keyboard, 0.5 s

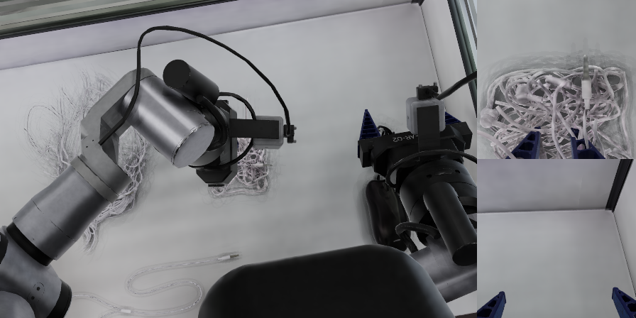R 223 983 242, -14 58 80, 98 0 18, 83. L -3 1099 199, 37 93 0, 1 -1 -100, 24. Camera 1122, 0 99 17, 100 0 0

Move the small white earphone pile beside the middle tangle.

L> r42 s1 x24
